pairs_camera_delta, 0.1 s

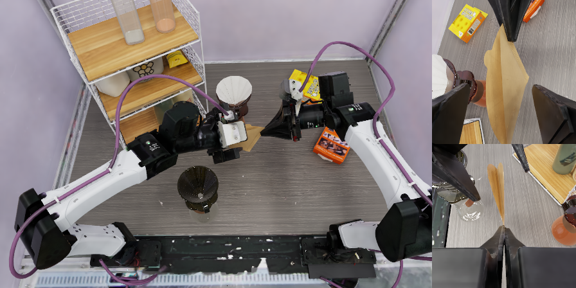R 127 -33 812, -95 11 28, 6 -83 55, 2. L 52 -27 807, 87 -16 46, 21 97 -7, 72. Camera 958, -4 -50 -87

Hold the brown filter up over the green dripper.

R: grip=-2 | L: position x=-5 y=+0 z=-3 rotation rx=-3.5 ry=+0.1 rz=+1.9 grip=+1
